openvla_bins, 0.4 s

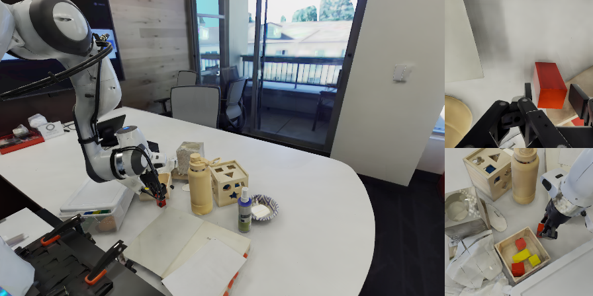R -274 205 941, 14 79 60, -80 -26 53, 48. Camera 658, -2 -89 -45

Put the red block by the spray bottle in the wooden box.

128 128 128 128 128 128 10
